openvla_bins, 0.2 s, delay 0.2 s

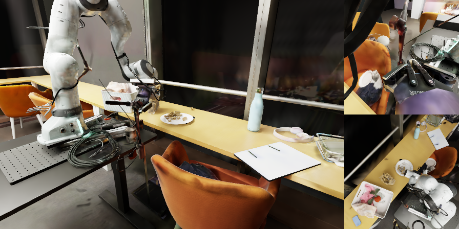R -186 1 950, -18 79 -59, -98 -9 18, 12. Camera 466, -1 -94 -34

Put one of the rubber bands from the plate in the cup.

126 129 126 129 128 128 1
